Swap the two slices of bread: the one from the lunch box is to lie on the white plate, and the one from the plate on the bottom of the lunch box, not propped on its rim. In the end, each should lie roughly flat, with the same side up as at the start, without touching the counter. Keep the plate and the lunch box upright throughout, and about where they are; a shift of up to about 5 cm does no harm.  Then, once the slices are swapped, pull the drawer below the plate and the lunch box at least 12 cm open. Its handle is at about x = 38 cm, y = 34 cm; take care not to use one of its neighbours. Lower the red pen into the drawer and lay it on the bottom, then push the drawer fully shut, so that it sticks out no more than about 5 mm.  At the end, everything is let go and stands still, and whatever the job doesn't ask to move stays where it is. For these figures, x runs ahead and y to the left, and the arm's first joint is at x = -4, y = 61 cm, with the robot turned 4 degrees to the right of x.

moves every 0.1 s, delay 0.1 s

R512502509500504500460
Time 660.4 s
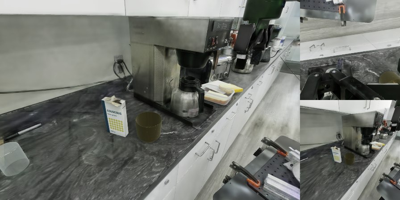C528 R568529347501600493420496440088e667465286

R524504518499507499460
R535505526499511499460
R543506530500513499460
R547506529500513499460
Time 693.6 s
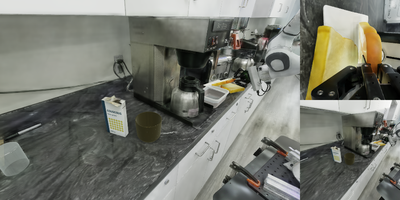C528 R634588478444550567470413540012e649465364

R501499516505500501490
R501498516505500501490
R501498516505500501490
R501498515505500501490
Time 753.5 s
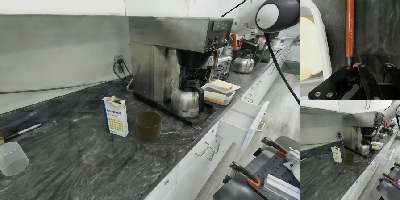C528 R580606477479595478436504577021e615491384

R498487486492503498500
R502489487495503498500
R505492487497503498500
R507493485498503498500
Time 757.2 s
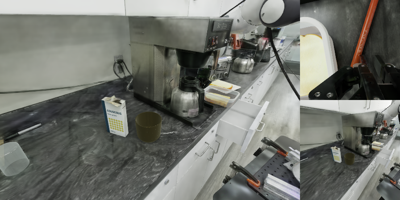C528 R581604465480592467440515578021e615488382

R498480498489501493500
R498485498490501493500
R499490502493500494500
R500496506496499496500
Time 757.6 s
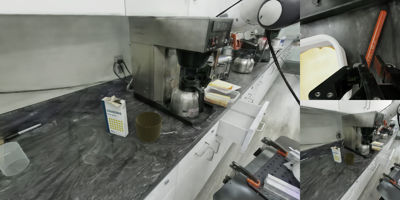C528 R580600460483588456443527577021e615489383

R500500509497499497500
R501501511499499497500
R501502512
R501501513
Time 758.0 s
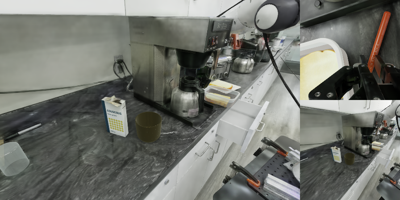C528 R580602458485587453444532576021e614491384

R501502513
R500502514
R500502515
R500501515
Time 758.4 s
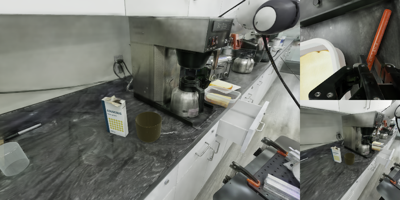C528 R580604458485586452444533576020e613493385

R500501515
R500501515
R500501515
R500501515
R500501514
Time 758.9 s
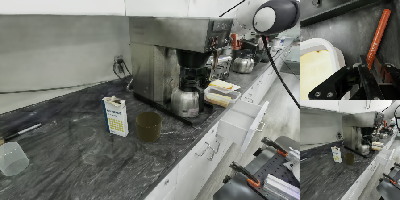C528 R580604458486586452444533576020e613493385

R500501514
R500501512
R501501510
R501501507
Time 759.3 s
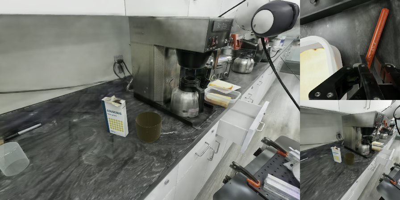C528 R579604460487587452443533576020e613494386

R501500504
hold
hold
hold
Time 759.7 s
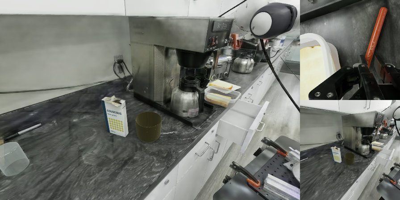C528 R579604462487587453443532576020e613496387

hold
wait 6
R500500500502500502516
R500500502503501503516
R499501503505501504513
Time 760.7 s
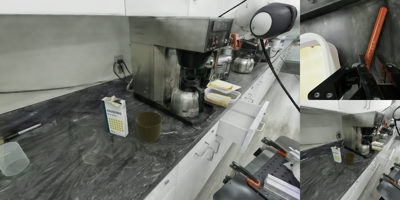C528 R580604462487587453443532576027e613496387

R498502502506501505505
R496502500507501506500
R495501498507501506500
R495501496507501507500
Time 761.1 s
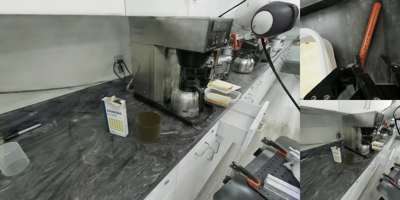C528 R580604465486589457444528578036e613495386

R494500495507501508500
R494500494507501508500
R494500493507500508500
R493500492507500508500
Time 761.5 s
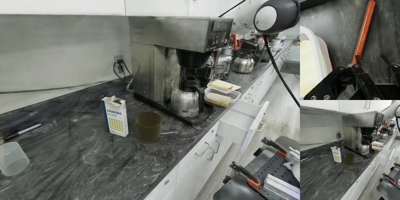C528 R580604468482592464445521581037e614492385

R493500490506500508500
R493498489506500508500
R492497490506500508500
R493496489505500507500
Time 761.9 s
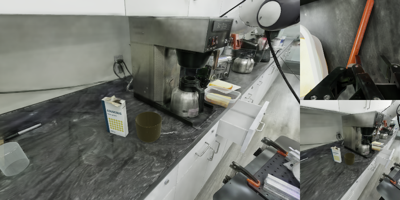C528 R579605469478593470445514582036e615489383

R494495487503500506500
R494494486502500505500
R495493485501499505500
R495494485501499505500
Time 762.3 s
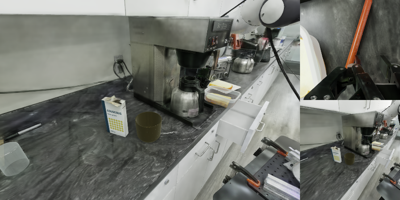C528 R579605470476593473445510583036e615488382

R495496484501499504500
R495498484500499504500
R495501484500499504500
R495501484500499504500
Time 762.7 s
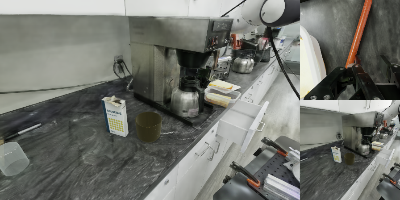C528 R579605470476593474445509583036e615487382

R495501484500499504500
R495501484500499504500
R495501484500499504500
R495501484500499504500
